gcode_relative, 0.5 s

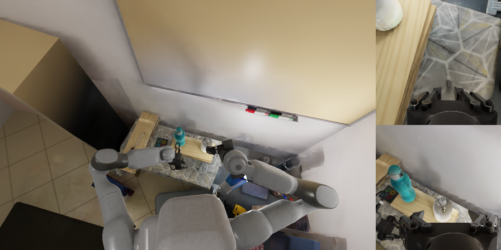R 417 -204 358, 56 10 -82, 17 -99 0, 89. L 390 -20 34, -5 -36 -93, -99 14 -1, 26. Camera 79 -35 1342, 43 -3 -90, -10 -100 -2

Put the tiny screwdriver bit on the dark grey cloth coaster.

T2 G91 G1 X-1.1 Y-7.0 Z-10.4 A0.0 B-0.1 C3.1 S21.6
